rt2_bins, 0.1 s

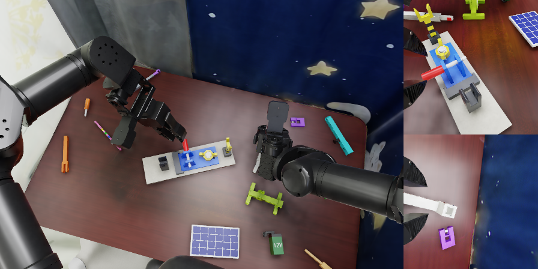R 546 -102 75, 64 -3 -77, 8 -99 10, 36. L 441 166 110, -8 -53 -85, 8 84 -53, 33. Camera 148 14 969, 35 9 -93, 26 -97 0

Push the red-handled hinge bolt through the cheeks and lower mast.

0 123 129 124 132 116 116 154 128 130 126 124 137 150 169
